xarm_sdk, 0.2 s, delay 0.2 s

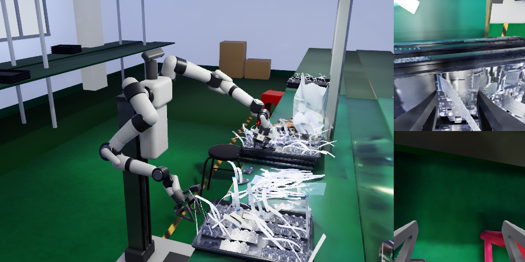R 379 -306 -52, 75 -12 -65, 3 -98 21, 89. L 544 239 87, -23 0 -97, -97 -1 23, 40. Base. Camera 870 -1575 846, -33 88 -34, 93 36 0
right.set_servo_cartesian([379.4, -306.3, -52.1, 161.8, -46.5, 15.0])
right.set_gripper_position(844)
left.set_servo_cartesian([544.2, 238.9, 86.8, 167.0, 0.1, -89.4])
left.set_gripper_position(375)
base.move(0.0, 0.0, 0.0)

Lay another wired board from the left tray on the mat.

right.set_servo_cartesian([379.4, -306.3, -52.3, 161.7, -46.6, 15.0])
right.set_gripper_position(843)
left.set_servo_cartesian([544.5, 236.7, 93.2, 166.9, -13.3, -86.9])
left.set_gripper_position(313)
base.move(-0.2, 0.2, 0.0)
